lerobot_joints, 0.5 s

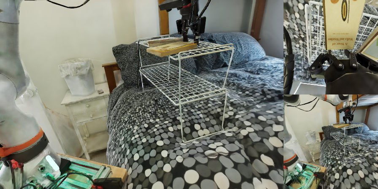R joints -57 24 17 -77 -7 104 0, 502 -485 357, 4 -4 -100, 65 76 -1, 60. Camera -215 -561 475, 82 39 -43, 37 -92 -13
{"j1.pos": -57.2, "j2.pos": 23.7, "j3.pos": 17.1, "j4.pos": -77.1, "j5.pos": -7.4, "j6.pos": 104.0, "j7.pos": -0.1, "grip.pos": 69}

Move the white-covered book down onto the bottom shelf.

{"j1.pos": -50.8, "j2.pos": 27.8, "j3.pos": 16.5, "j4.pos": -65.5, "j5.pos": -11.3, "j6.pos": 102.2, "j7.pos": 14.4, "grip.pos": 68}
